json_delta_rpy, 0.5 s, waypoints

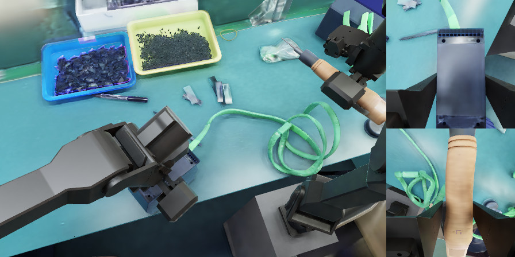R 206 -458 150, -3 3 -100, 44 -90 -4, 39. L 153 -54 102, 14 -27 -95, -90 -43 -1, 58. Camera -3 -66 683, 37 -11 -92, -28 -96 1

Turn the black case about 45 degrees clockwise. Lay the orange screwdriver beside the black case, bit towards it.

{"right": {"position": {"x": 2.0, "y": 5.8, "z": 9.4}, "rotation": {"roll": 0.0, "pitch": -0.2, "yaw": 3.3}, "grip": 0.00}, "left": {"position": {"x": -0.4, "y": -0.1, "z": 0.3}, "rotation": {"roll": 0.1, "pitch": 0.3, "yaw": -3.8}, "grip": 0.21}}
